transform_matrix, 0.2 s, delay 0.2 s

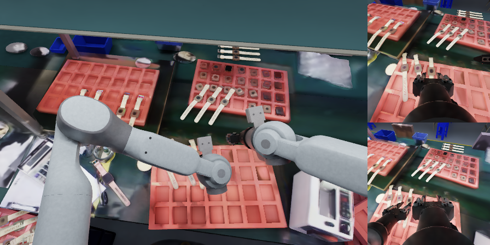R 517 -145 158, 48 15 -86, 30 -96 0, 45. L 457 -14 60, 48 15 -87, 29 -96 0, 45. Camera 118 3 877, 52 6 -85, 11 -99 0
right matrix: 0.826 0.295 0.480 0.517 0.254 -0.955 0.150 -0.145 0.503 -0.002 -0.865 0.158; gripper: 0.045
left matrix: 0.828 0.291 0.479 0.457 0.251 -0.957 0.148 -0.014 0.501 -0.003 -0.865 0.060; gripper: 0.045

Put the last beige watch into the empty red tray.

right matrix: 0.826 0.295 0.479 0.517 0.254 -0.955 0.150 -0.145 0.502 -0.002 -0.865 0.158; gripper: 0.046
left matrix: 0.832 0.290 0.473 0.469 0.252 -0.957 0.143 -0.013 0.495 0.000 -0.869 0.040; gripper: 0.046
